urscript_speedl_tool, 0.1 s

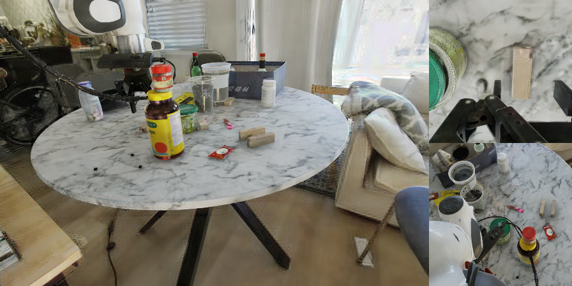R -234 219 690, -1 100 2, -100 -1 9, 64. Camera 280, -2 45 89, 100 6 0

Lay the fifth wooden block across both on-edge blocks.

speedl(in_tool([0.001, -0.001, 0.045, 0.00, 0.00, 0.00]), a=5)
rq_move(69)
